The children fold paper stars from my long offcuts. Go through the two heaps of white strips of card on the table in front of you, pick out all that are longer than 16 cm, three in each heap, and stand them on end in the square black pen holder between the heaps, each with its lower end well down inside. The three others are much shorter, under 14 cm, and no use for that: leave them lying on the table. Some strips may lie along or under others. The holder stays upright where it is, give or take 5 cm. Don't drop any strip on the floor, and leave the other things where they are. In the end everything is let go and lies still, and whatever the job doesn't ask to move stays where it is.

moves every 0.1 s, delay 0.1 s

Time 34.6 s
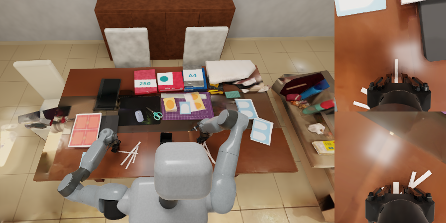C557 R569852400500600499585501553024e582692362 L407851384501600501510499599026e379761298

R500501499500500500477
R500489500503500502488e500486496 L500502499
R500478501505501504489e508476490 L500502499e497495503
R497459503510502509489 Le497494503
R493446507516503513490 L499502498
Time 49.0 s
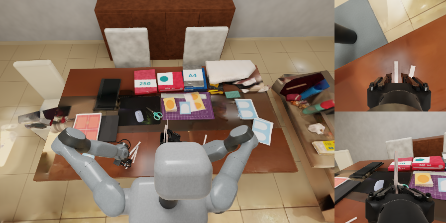C557 R503811409457533584590518540009e605726353 L429851357499600500408499539028e386700338

R499530494e504533489 L501502502
R498521494e511531484 L502502502
R503511498 L502502502
R503506499 L502501502
R501500499500500501521e511512487 L501502501500500500490
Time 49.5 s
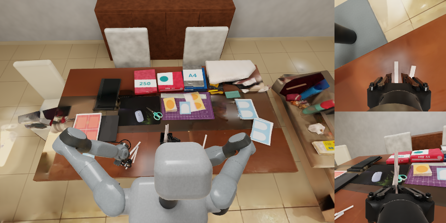C557 R503820408457534583590518540009e607737349 L430851358499600500408499539028e387701338

R500498498500500501521e514515483 L501503501500500500490
R507499492497502500519 L500503502500500500475
R508497487495502499508 L499501501500500500480
R513494482492503499500e519497484 L505494499498495497491
R519491480490505499500e524494480 L511487496496490495492
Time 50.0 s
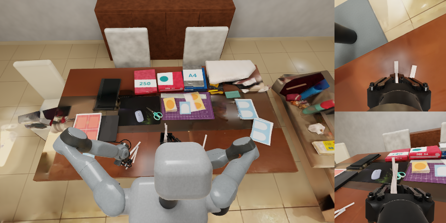C557 R506819403459540582591518537031e613739343 L431851357501600499407501537009e386701338

R525494483488506499500 L524480496493483491492
R525497487488505499500 L535476497490478487492
R527496496489506499500 L538472502490477486492e487499484
R528499499489506498500 L537471506490476486492e488500485
R529500504490505498500 L539468509490476486492
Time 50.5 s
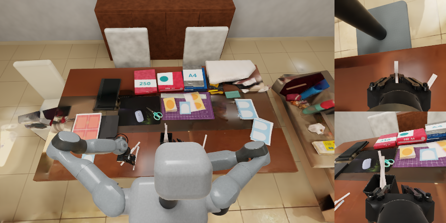C557 R520820396469560574595522522031e622732335 L447839354526595485403525495009e381699332

R530501507490505499500 L538466512490477486492
R532502510490506499500 L539464516490477486492
R533502512490506498500 L538463519490476487492
R533503514491505498500 L537461522490476487492
R532503516492505499500 L537461524490476487492e492505490
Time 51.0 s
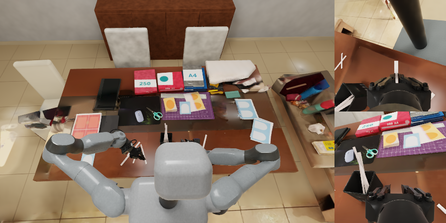C557 R535824398477575562597522510031e629725328 L468820361556581485426542448009e379698328

R533504515491506498500 L535461527490477487492e492508490
R532504515491506498500 L535461527490477486492
R530503516492505498500 L533462530490476486492
R531504515492505498500 L531463530490476486492
R531504515491505499500 L529465531490477486492
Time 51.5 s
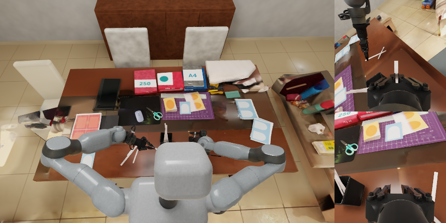C557 R551829403485586548598519497031e631721325 L485801376578562502469541414009e376701325

R531505515491505499500 L527466531489477486492
R532505515491506498500 L524469532489477486492e495516496
R531506513490506498500 L522472532489477486492e495519496
R529506513490505498500 L519475531489476486492
R528507513489505498500 L517477530490477486492
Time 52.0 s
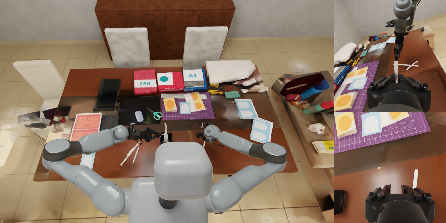C557 R567833407491595531598514485031e630720327 L497786394585544528520523405009e375706324

R525509511489505497500 L513483528489477486492
R522510511490505497500 L510487527489477486492
R517512508489505498500 L507492525489477486492e501521503
R515514506489506498500 L504495523489477486492e502524503
R510516504490505498500 L501499518490480487492
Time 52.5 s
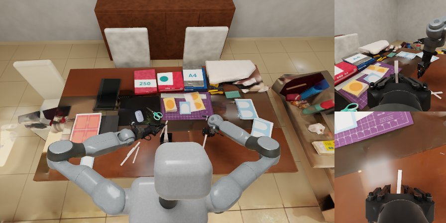C557 R579839410497599511596506473031e625720335 L499781409575532558563493423009e376713326

R506517501490503498500 L500501515491483489492
R502514501493502498500 L499503510493487492492
R499511501495502498500 L500502506496491494492
R498506499497501499500 L501501503498495497492
R498503500 L502499500
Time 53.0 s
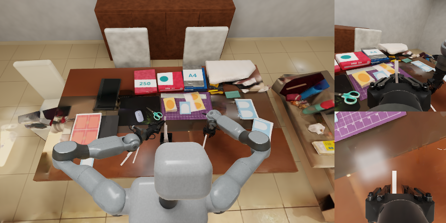C557 R581844410500600500595500468031e619722342 L498783414565530570576477439009e377719328

L502497500e499504498
L501497500
L500498501
L501498501
hold
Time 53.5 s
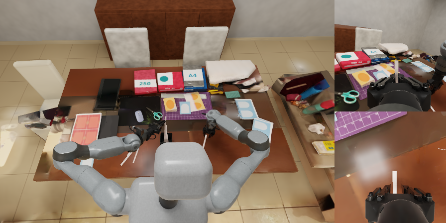C557 R580845410500600499595500468031e618723342 L499782414565530570576477439009e377721328

hold
hold
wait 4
R499507501 L499512498
R498513501 L499525497
R499516500 L498546494
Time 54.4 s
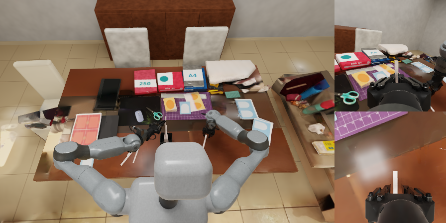C557 R580847410499600499595500468031e617723343 L499786414565529570576477439009e378724328

R500516500 L497557493
R500510500 L496554493e506532499
R500505499 L496544495e504529496
R500503500 L497527498
R501503500e502507497 L498517499
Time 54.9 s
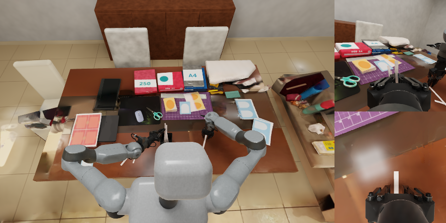C557 R580852410500600499595500468031e616726344 L498808411565530570576476440009e381734330

R500502500e502507497 L499508500
R499502500 L499505499
R501502499500500501489 L499501498500500500522
R501503499500500500489 L498500497500500500522
R502503499500500500473 L493498493499501502518
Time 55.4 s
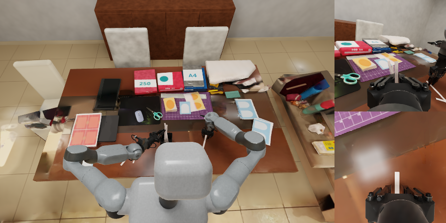C557 R580852411499600500595500468023e616727343 L498810410565530570576476440025e381734329

R501503499500500500478 L489497489497501503505
R501495499504500499489 L482495484494501506500
R501488499508500497491 L478496479492501508500
R501475498515500495491 L476496482491501509500e483484476
R500465499520499494491 L478500484491501509500e486488479
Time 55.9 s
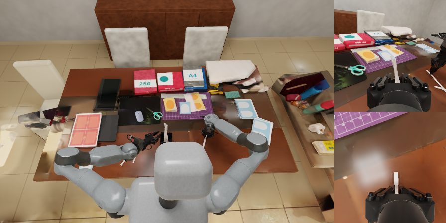C557 R580848412505599513594500467011e620726339 L487810402561547564578479441030e375728322

R500463499521499494491 L478500491492501508500
R502465501521499493491 L479505493491501509500
R505468515520498494491 L477508498491501509500
R507470528519497496491 L478510499491501509500
R495462521518493500491 L475513502491500510500
